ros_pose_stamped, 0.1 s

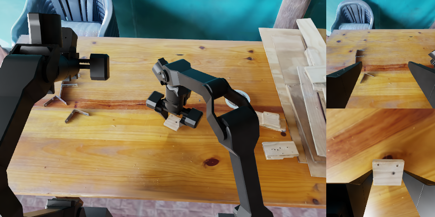R 367 -23 20, 0 0 -100, -46 -89 0, 49. L 357 233 286, 76 1 -64, 0 -100 -1, 86. Camera -115 -11 739, 60 3 -80, 5 -100 0
right_pose: {position: {x: 0.3669, y: -0.0233, z: 0.0196}, orientation: {x: 0.971, y: -0.237, z: 0.000, w: 0.000}}
right_gripper: {position: 0.0492}
left_pose: {position: {x: 0.3571, y: 0.2325, z: 0.2860}, orientation: {x: -0.907, y: 0.002, z: -0.422, w: 0.006}}
left_gripper: {position: 0.0859}

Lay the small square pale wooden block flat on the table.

right_pose: {position: {x: 0.3671, y: -0.0233, z: 0.0145}, orientation: {x: 0.972, y: -0.235, z: 0.001, w: 0.000}}
right_gripper: {position: 0.0428}
left_pose: {position: {x: 0.3571, y: 0.2325, z: 0.2861}, orientation: {x: -0.907, y: 0.002, z: -0.422, w: 0.006}}
left_gripper: {position: 0.0860}
